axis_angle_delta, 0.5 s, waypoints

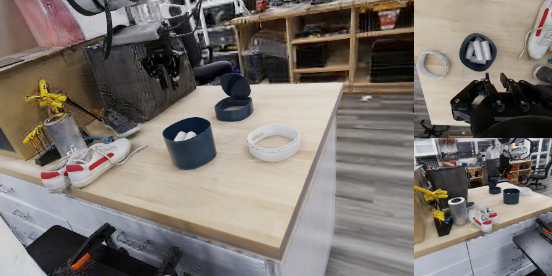R 568 96 210, 0 1 -100, -7 100 1, 33. Camera -24 -415 431, 72 52 -47, 48 -85 -21

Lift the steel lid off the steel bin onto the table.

position: -7.1 19.8 1.8; rotation: -0.07 -0.06 1.00 37.0; gripper: 3.4
